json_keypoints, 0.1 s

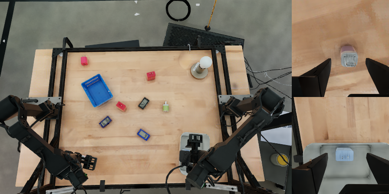R -220 -206 124, 6 24 -97, 99 -10 3, 62. L -231 288 49, 1 2 -100, 22 98 2, 55. Camera -185 -17 996, 26 -1 -97, -2 -100 1
{"right": {"points": [-227.3, -235.3, 240.0, -261.1, -202.0, 122.5, -179.9, -210.5, 125.1]}, "left": {"points": [-231.5, 286.3, 168.5, -222.4, 324.7, 49.2, -238.6, 251.8, 47.9]}}

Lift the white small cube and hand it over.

{"right": {"points": [-224.6, -230.1, 240.9, -258.8, -196.5, 123.6, -177.6, -205.1, 125.9]}, "left": {"points": [-231.5, 286.6, 153.7, -221.5, 324.6, 34.4, -239.4, 252.6, 33.1]}}
